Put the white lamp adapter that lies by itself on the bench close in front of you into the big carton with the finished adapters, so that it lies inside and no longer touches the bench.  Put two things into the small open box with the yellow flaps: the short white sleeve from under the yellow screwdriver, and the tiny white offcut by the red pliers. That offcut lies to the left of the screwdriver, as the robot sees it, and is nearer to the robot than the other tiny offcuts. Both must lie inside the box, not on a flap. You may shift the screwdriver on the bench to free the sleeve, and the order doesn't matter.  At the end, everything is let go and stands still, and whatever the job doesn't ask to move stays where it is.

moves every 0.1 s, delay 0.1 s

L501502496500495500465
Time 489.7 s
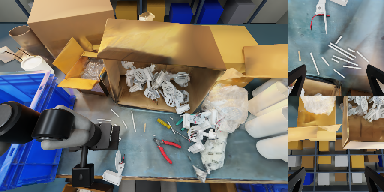C560 R574544264503562579400500503089e606557168 L465608270504600500400504497089e403551210

L504502491500490500465
L505506483499481499479e489443496
L505509478498475499500e494411502
L495507479499473501500e503422498
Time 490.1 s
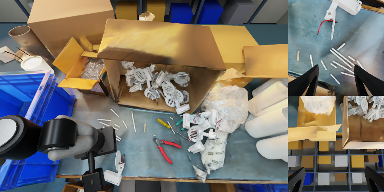C560 R574544264503562579400500503089e606557168 L468612265506600498403505477053e402541208

L498504486501470499500e507450493
L498508484499469496500e506466489
L495511485498471494500
L492518486497472491500
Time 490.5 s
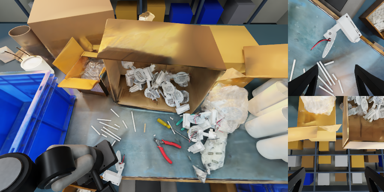C560 R574544264503562579400500503089e606557168 L468617255511599497420507440054e403521205

L492523478495473488500
L492527475493475486500
L487527479494477486500
L489524483495483486500
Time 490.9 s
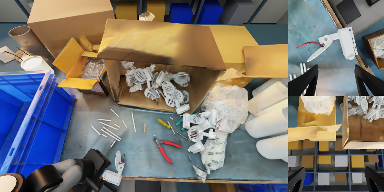C560 R574544264503562579400500503089e606557168 L465625249529596498449514415054e403518202

L493521483495487487500
L496514489497491490500
L499509491498493493500
L502503495499497496500
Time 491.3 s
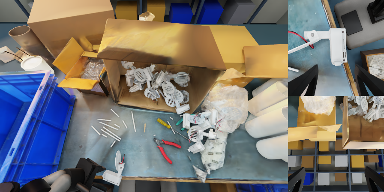C560 R574544264503562579400500503089e606557168 L461633244543590500467516407054e403520202

L502501497
L502500499
L502500499
L503499499
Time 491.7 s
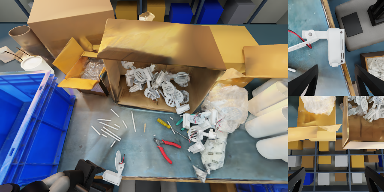C560 R574544264503562579400500503089e606557168 L461634243544590500468516406054e402520202

L503499499
L502499499
hold
hold
hold
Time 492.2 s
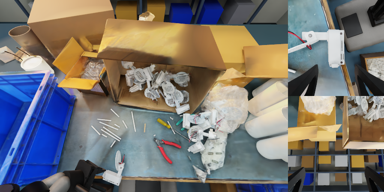C560 R574544264503562579400500503089e606557168 L461634243545589500468516406054e402521202

hold
L506510500500499499500
L511519501500498499500
L514524500
L512523502
L509520502
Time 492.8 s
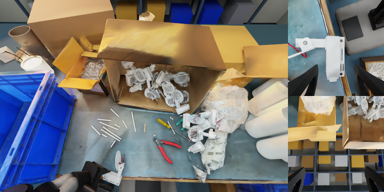C560 R574544264503562579400500503089e606557168 L465640242547588499470515406054e402528203

L507517502
L503509504
L499504505
L496501506
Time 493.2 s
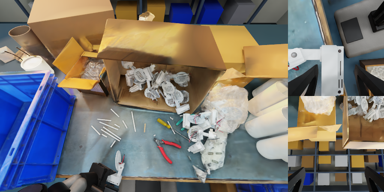C560 R574544264503562579400500503089e606557168 L468645241548588499470515406054e402534204

L496501505
L498501503
hold
hold
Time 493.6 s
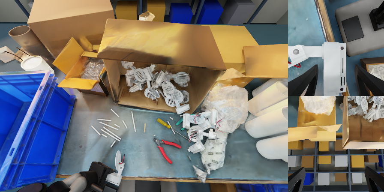C560 R574544264503562579400500503089e606557168 L468645242547588500470515406054e402534204

hold
hold
L499500500499499500494
L499500500499499500494
L500500500500499500489
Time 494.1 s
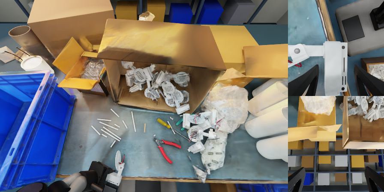C560 R574544264503562579400500503089e606557168 L468646243546589500471515406050e402534204

L500500500500500500489
L501499499500500500489
L501499499500500500489
L501499499500500500489
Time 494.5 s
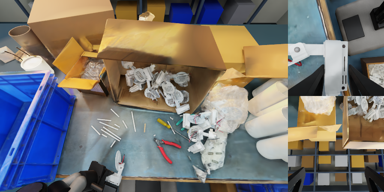C560 R574544264503562579400500503089e606557168 L467646243546589500471515406034e402534204

L500500499500500500489
L500500499500500500494
L501500499500500500494
L500500500500500500494
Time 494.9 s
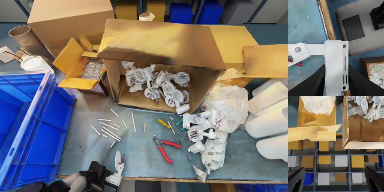C560 R574544264503562579400500503089e606557168 L467646243546589500471515406032e402534204

L500500500500500500505
hold
hold
L500488501
L500475501
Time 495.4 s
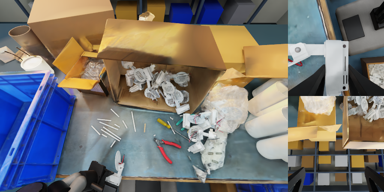C560 R574544264503562579400500503089e606557168 L467645243546589500471515406032e402533204

L504468511500493500500
L506470519500486500500
L513481531500478500500
L516491539501473499500
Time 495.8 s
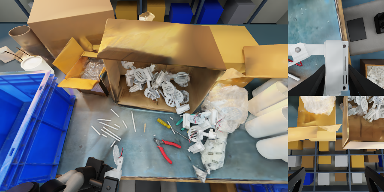C560 R574544264503562579400500503089e606557168 L468635248544589507485514402032e402528204

L521497544501471498500
L526496546502471498500
L525496548502471498500e512537527
L525497546502471498500e516539529
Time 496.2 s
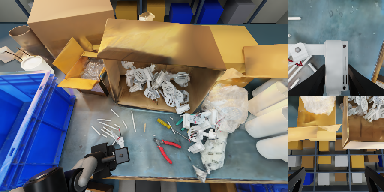C560 R574544264503562579400500503089e606557168 L474635264537590524528514405032e404539209

L520498548502471500500
L523497548502471499500
L523499545501470498500
L524501542500470498500
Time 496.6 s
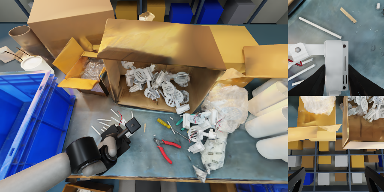C560 R574544264503562579400500503089e606557168 L480634284521589540565517426032e415560217

L527506537499468496500e604613477
L533509534498467494500e621581491
L527506547499468495500e612543511
L521503557500471496500e598514528
